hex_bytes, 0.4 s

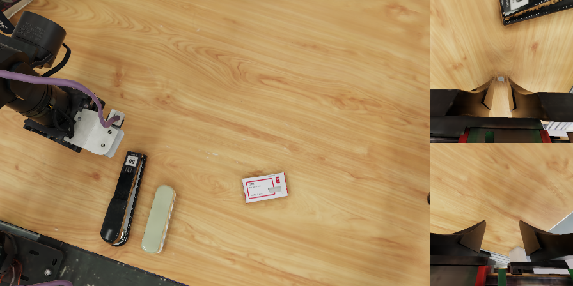R 358 677 44, -5 94 33, 99 0 17, 82. L -232 740 161, 31 94 -14, -41 0 -91, 31. Camera 759, 0 99 17, 100 0 0

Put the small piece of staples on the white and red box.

80080080080080080000D8067FA802800800800AE4
